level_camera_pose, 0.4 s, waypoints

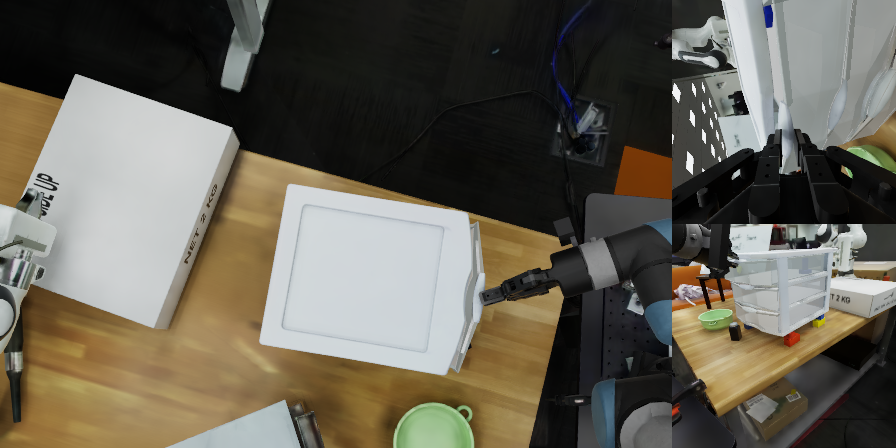R 252 1197 74, -91 31 -28, 34 94 -6, 13. Camera 1491, -1 99 16, 100 1 0
R563799268409531472534594494013

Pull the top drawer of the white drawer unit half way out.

R571799267409531473534594494000
